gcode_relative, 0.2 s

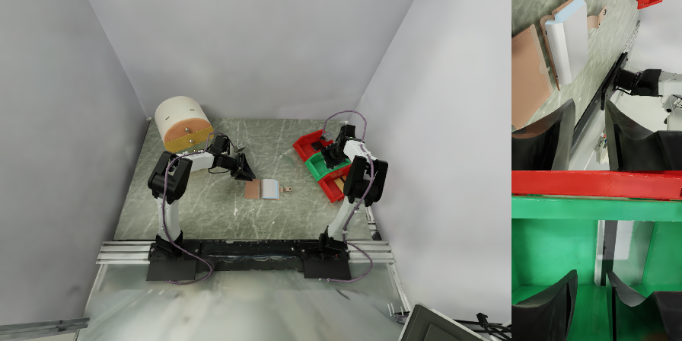R 406 -395 49, 39 8 -92, 45 -88 11, 27. L 312 -3 85, -3 -90 -44, 0 -44 90, 24. Camera -188 9 956, 52 -3 -85, -1 -100 3

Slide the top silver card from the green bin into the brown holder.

T1 G91 G1 X-0.3 Y-0.3 Z-1.1 A0.0 B0.2 C-0.1 S25.9
T2 G91 G1 X0.0 Y0.0 Z0.0 A0.0 B0.0 C0.0 S24.0
